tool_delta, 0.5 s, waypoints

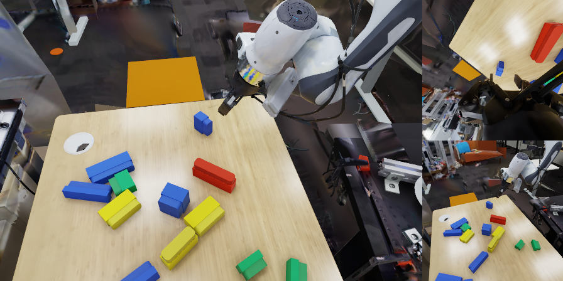R 53 543 597, -29 90 31, -54 11 -84, 62. Camera 717, 1 76 65, 100 -1 0

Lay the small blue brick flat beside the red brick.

R493508598501481527500
